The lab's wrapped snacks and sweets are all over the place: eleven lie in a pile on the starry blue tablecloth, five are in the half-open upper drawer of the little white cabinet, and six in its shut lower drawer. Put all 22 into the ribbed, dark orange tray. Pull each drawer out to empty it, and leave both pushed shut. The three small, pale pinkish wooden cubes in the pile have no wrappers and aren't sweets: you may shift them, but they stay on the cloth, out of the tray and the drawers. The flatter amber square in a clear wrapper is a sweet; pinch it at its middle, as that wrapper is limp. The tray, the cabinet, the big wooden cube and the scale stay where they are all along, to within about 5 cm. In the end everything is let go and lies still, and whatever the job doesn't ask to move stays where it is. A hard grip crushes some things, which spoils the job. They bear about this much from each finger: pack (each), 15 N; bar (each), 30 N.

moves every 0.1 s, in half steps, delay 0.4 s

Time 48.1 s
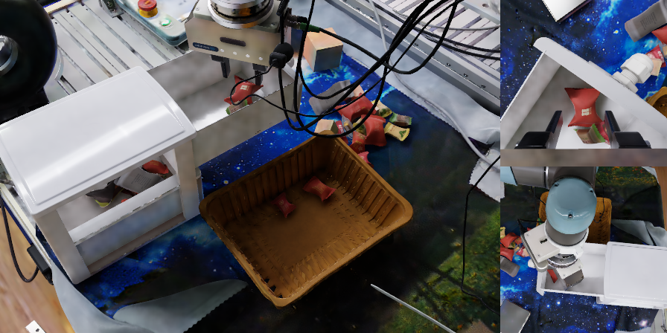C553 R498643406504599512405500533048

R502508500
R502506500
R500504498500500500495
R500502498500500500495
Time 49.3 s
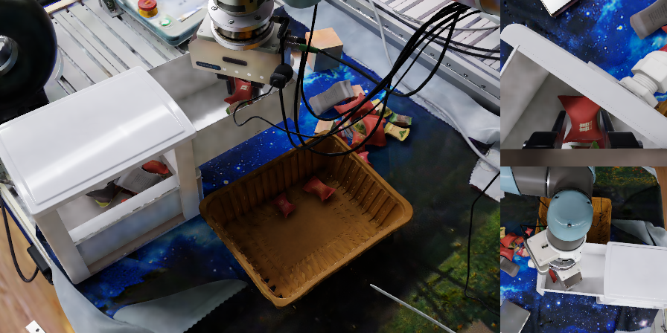C553 R499651406504599512405500533036

R498498500500500500493
R498498500500500500493
R498498500500500500495
R500500500500500500495
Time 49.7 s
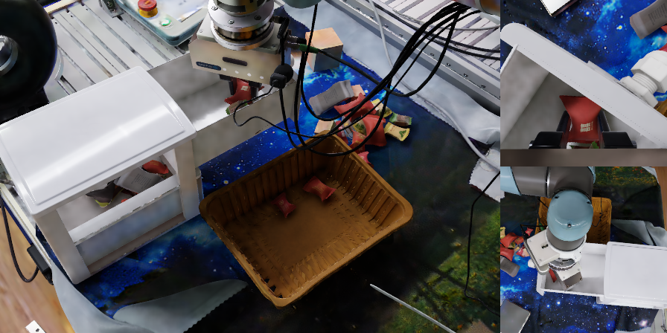C553 R499651406505599512405500533028

R500500500500500500506
hold
hold
hold
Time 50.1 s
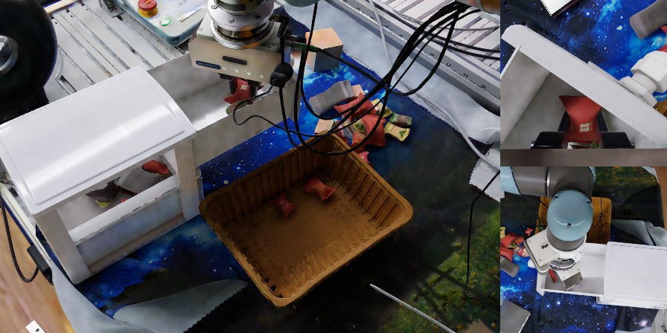C553 R499650406505599512405500533027

R499470496
R499438494
R498398492
R498364490
R501334473498500502500
R506314458496500503500
R516336405494500503500
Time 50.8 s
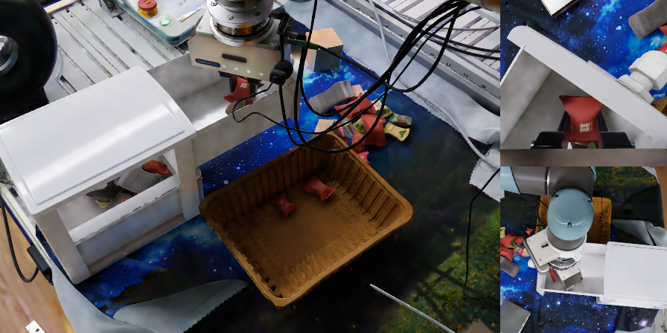C553 R499648406505599512405501533027

R526366361493500503500
R535424310493500503500
R540472274493500503500
R542514266493500503500
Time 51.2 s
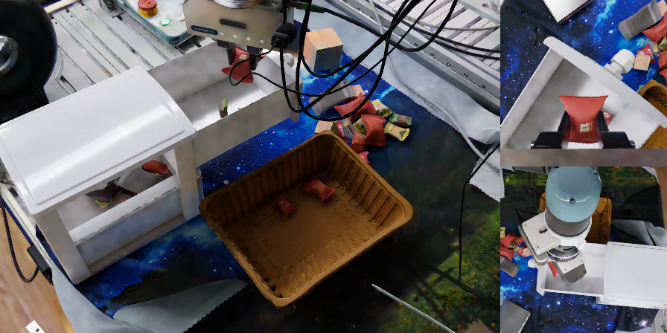C553 R499630403504599511405500533027

R543540268493500503500
R539586303492500502500
R532626337493500503500
R521678396492500502500
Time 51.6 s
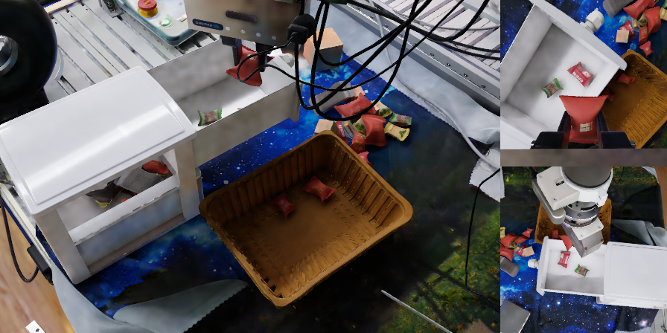C553 R502618383503600508405500533027

R512716445493500503500
R506732480493500503500
R502738500494500503500
R503718506
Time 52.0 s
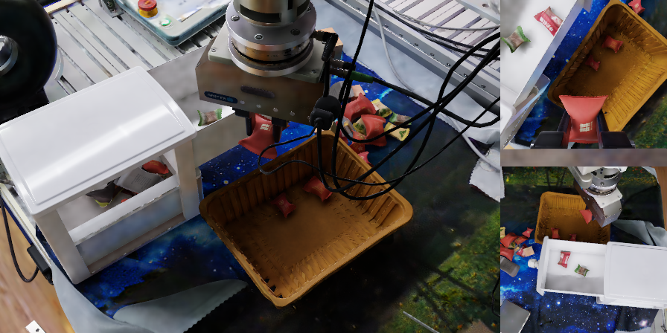C553 R506627358502600505405500533027

R503696506
R504644501
R504600499
R504560499
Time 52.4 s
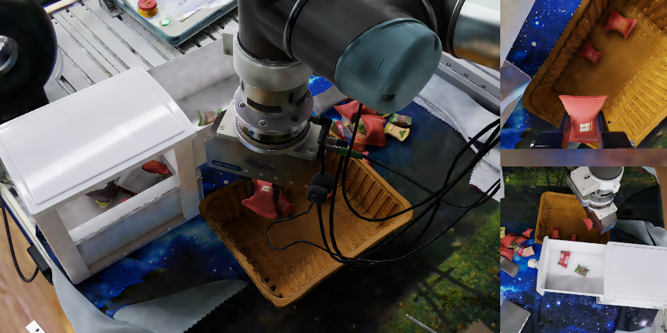C553 R507653354500600502405500533027

R502534500
R502518500
R502510500
R502506500498500500514
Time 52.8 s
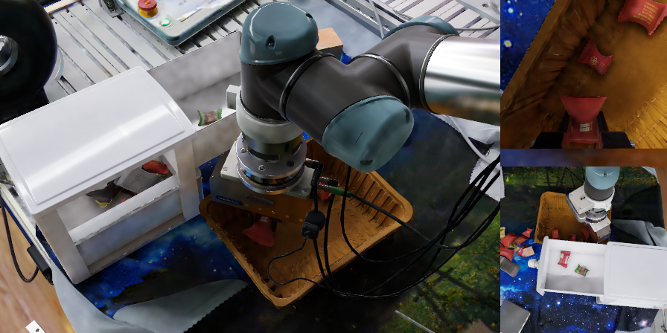C553 R507672355500600501405500533027

R502504500498500500512
R502502502498500500509
hold
hold
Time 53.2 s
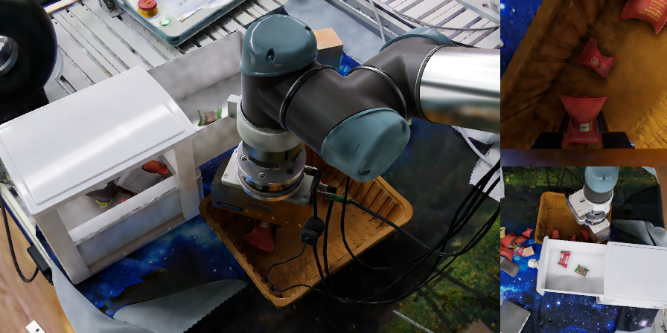C553 R507675354500600501405500533028

hold
hold
hold
hold
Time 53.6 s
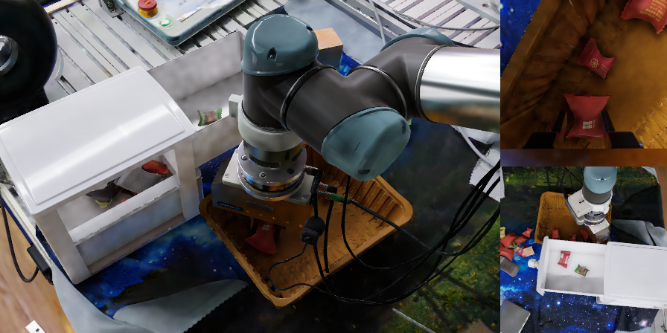C553 R507676355500600501405500533038

hold
R498464500
R498430500502504500500
R498378500502514498500
R498336500502522498500
R497302505499542496500
R495278507499556496500
R481280530497574494500
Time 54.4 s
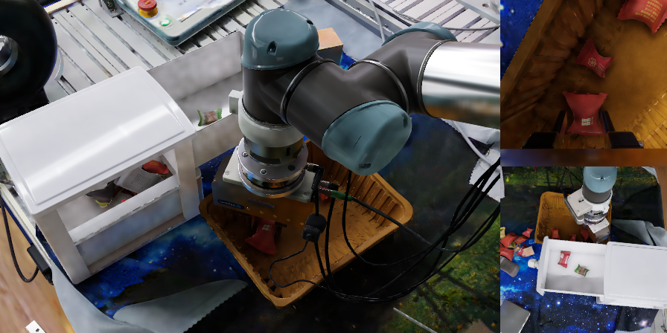C553 R508673354500600500406500533038

R469290553497584494500
R443330596495592495515
R421368638495594495515
R404418665495590495510
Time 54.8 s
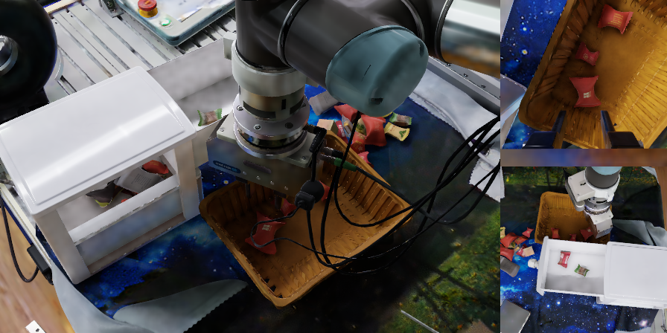C553 R507651355502600500412502547038

R392458682495586495500
R400506670495578497500
R409542652493574497500
R438572604496556499500
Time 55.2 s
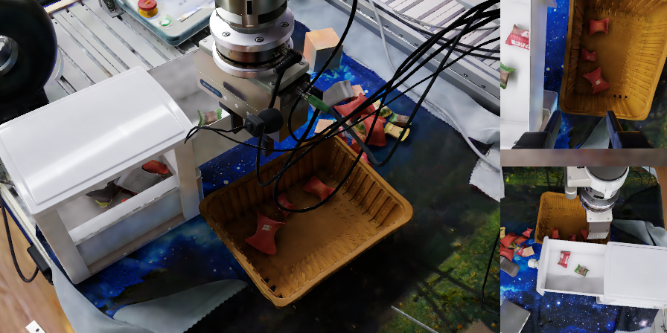C553 R501629365503600497434505575052

R465590562496542499500
R483574528498526500500
R497554507500514500500
R502536498500508500500
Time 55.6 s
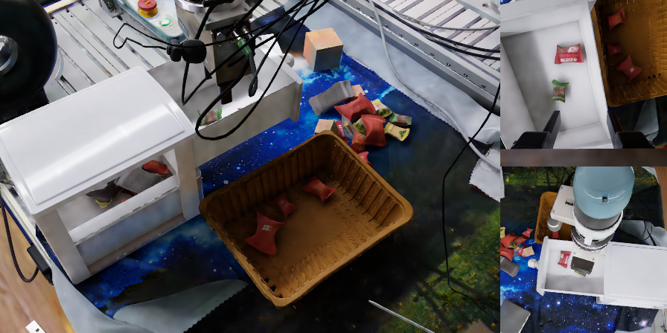C553 R489628385504600493463508593053

R502520498
R502508498
hold
hold
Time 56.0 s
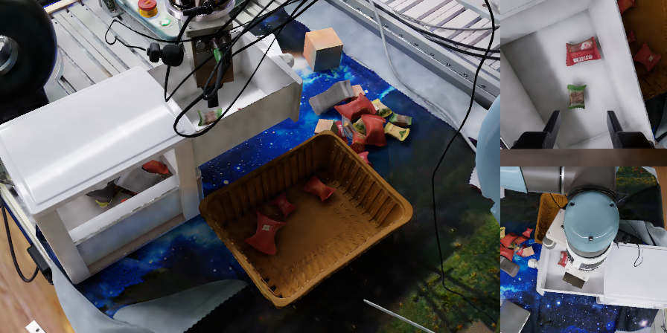C553 R486636391503600492476509597053

hold
R500530498
R501562496
R501584494
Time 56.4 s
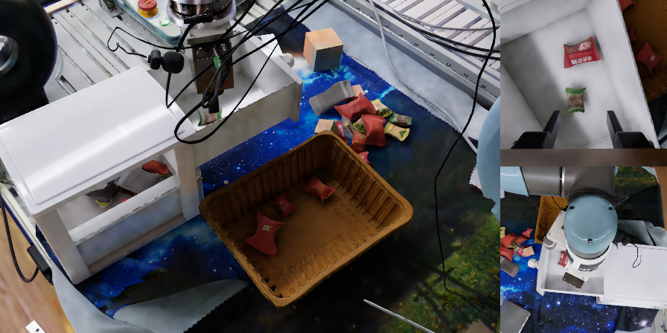C553 R486638390503600492477509597053

R501594494
R501574494
R499552496
R499532496
R500518498
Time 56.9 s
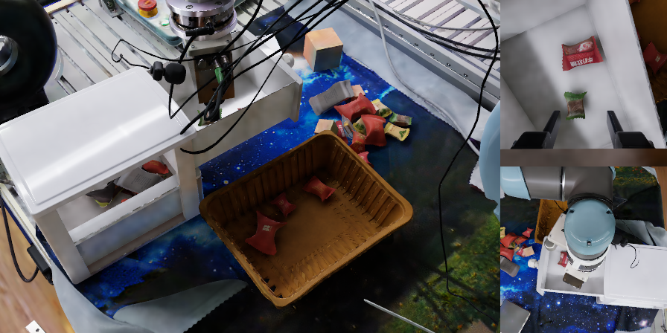C553 R486644390503600492478508597053

R500512498
R500508498
R500506498498498500494
R498504498498498500494
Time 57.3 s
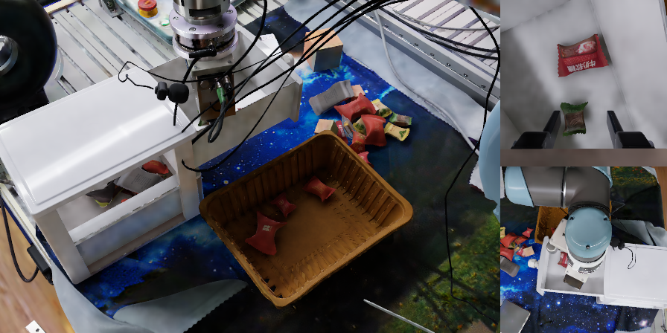C553 R486651390502600492478508597053

R500502498498498500488
R500500498500500498488
R502500500500500498488
R502498502500500500488
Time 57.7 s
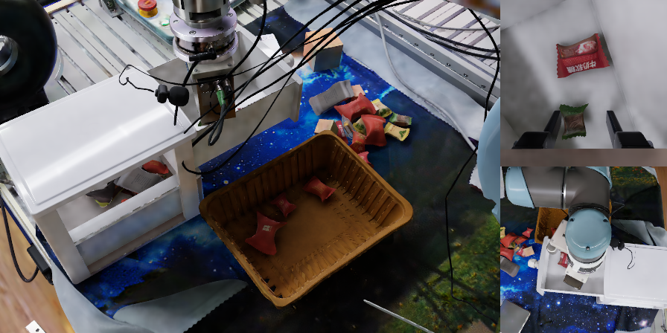C553 R486652390502600492477508597050

R502498502500500500488
R500498502500500500488
R502498502500500500488
R502498500500500500488
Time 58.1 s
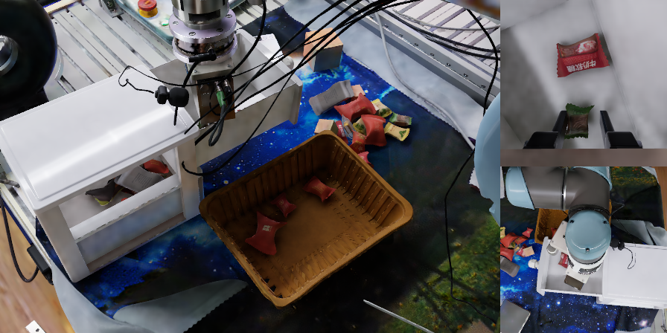C553 R486652389503600491477509597035

R502498500500500500488
R502498500500500500489
R502498500500502500494
R502498500500502500494
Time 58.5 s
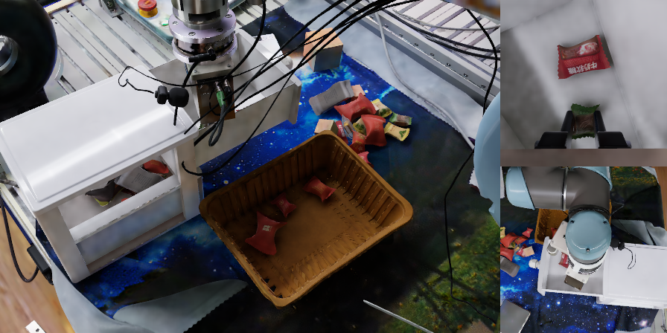C553 R486652389503600492477509597021

R502498502500502500494
R502498502500502500504
R502498502
hold
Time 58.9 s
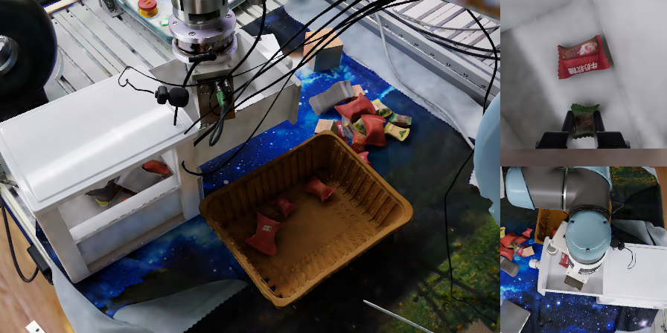C553 R486652389503600491477509597020

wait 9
R500468502
R501438504
R501400506
R503370506
R523346492504500501500
R541330478
R589354446506500501500
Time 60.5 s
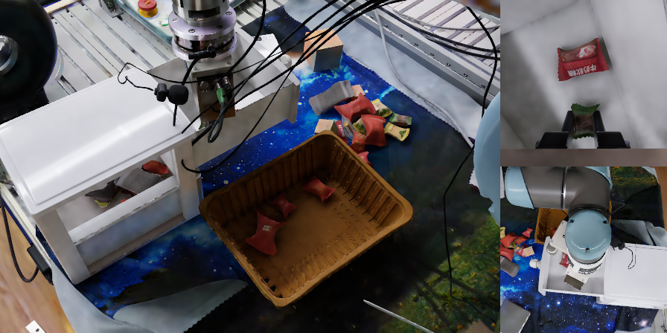C553 R486650389503600491477510597020

R631380420508500500500
R669428396509500502500
R695468379509500502500
R696502377507500503500
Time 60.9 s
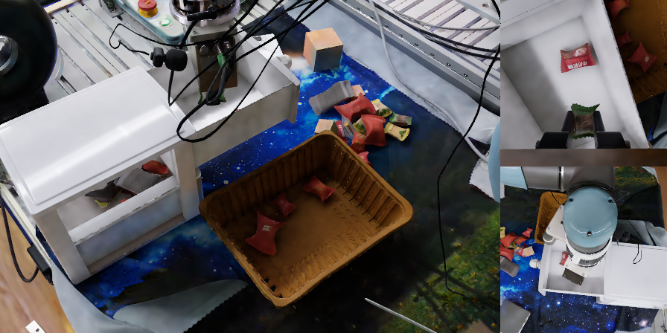C553 R487636389503600491477509597020

R691524380507500503500
R658572400508500500500
R629614418508500500500
R580668450508500500500
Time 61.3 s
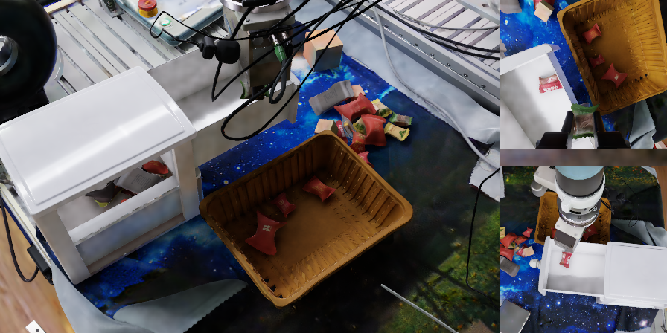C553 R506623377502600494477506597020

R542708476506500501500
R515724493507500503500
R500728502506500501500
R497706505
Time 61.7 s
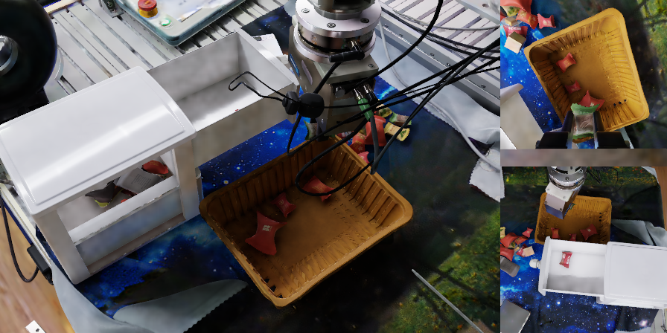C553 R526630364502600496477504597020

R496684503
R498634500
R500592500
R500554500
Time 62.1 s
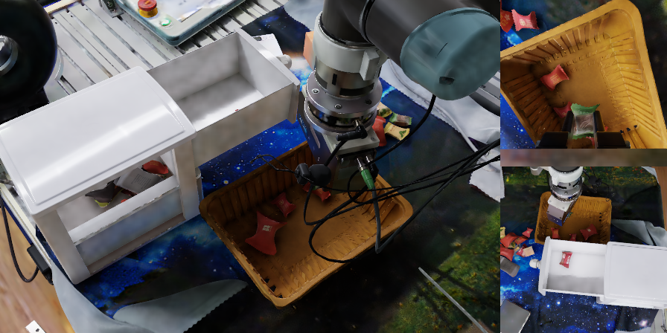C553 R529656363501600499476501597020

R500528502
R500512502
R500504502
R500500502500502502514
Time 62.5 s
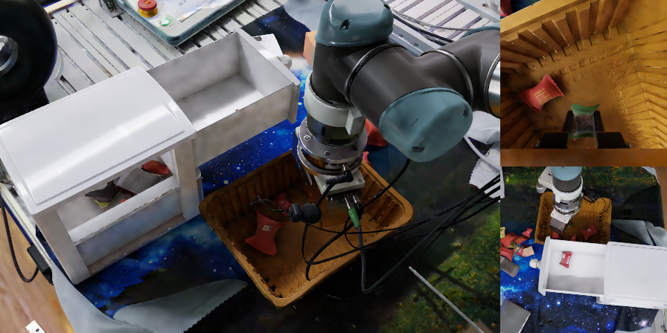C553 R529675363501600500476501597020

R500498502500502502512
R500498502500502502509
hold
hold
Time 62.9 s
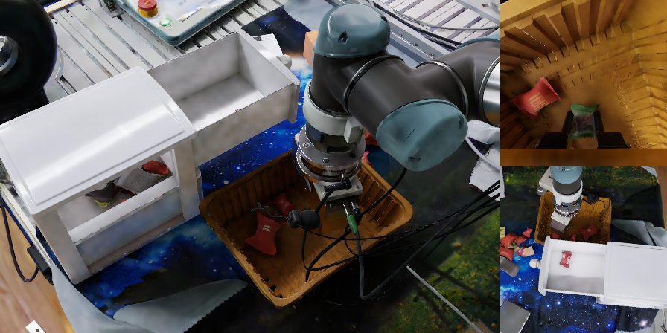C553 R529677363501600500476500597021

hold
hold
hold
hold
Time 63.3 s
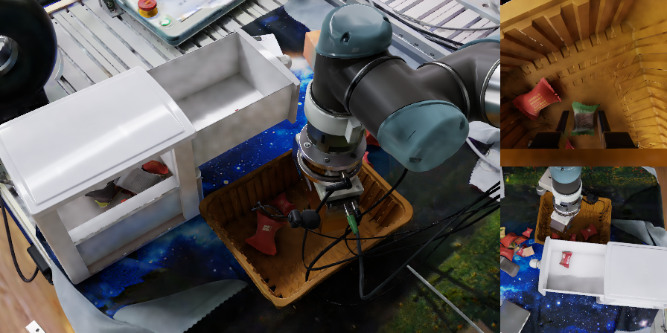C553 R529677363501600500477500597031

hold
R500466498500496498500
R500432498500492498500
R500378500500472498500
R500336500500452498500
R498302502498414498500
R496282503495384497500
R487290515495360497500
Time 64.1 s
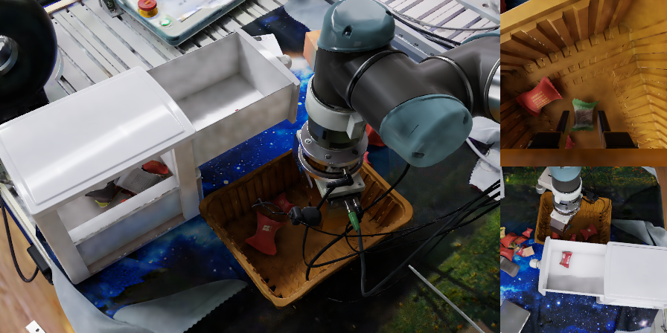C553 R529674363501600500476500597031

R477304527495346495500
R451342552495342495511
R429378577497342493511
R398416607497346493507
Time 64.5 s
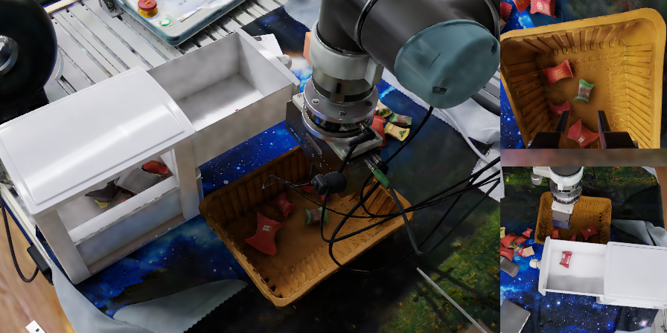C553 R529652363502600499448502585031

R377444632498350492500
R365470644498364492500
R358488652501376494500
R387506620501400494500
